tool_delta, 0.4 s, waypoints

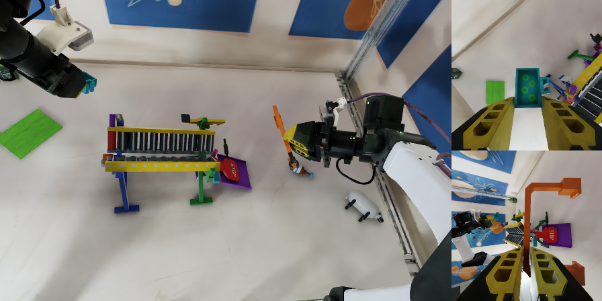R 199 510 368, -85 39 35, 42 91 1, 8. L -253 450 418, 19 92 35, 85 3 -53, 35. Camera 699, 10 84 54, 99 -12 0

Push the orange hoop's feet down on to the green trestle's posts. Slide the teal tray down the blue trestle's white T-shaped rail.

R484423507531503506492 L501530484478504524489
